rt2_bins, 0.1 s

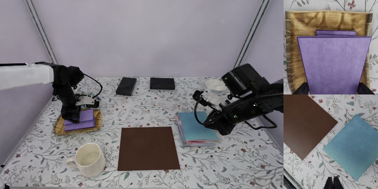R 246 -226 175, 33 35 -87, 73 -69 0, 0. L 363 301 73, 6 -1 -100, -97 -24 -6, 64. Camera -81 -20 578, 77 4 -64, 4 -100 -1

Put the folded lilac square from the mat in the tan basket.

0 128 128 128 128 128 128 255 127 128 123 129 132 128 72
